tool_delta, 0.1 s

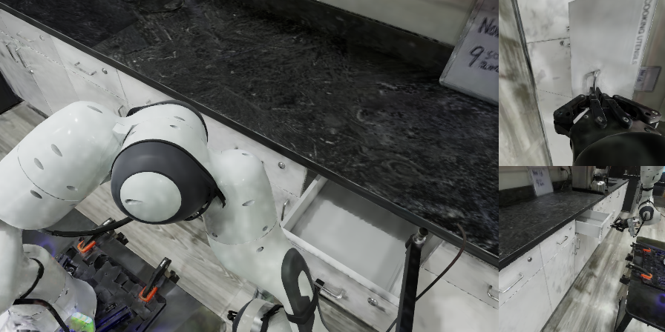R 171 916 362, 52 42 74, 25 -91 34, 8. Camera 790, 0 77 63, 100 0 0

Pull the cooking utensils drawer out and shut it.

R496516533502499499492
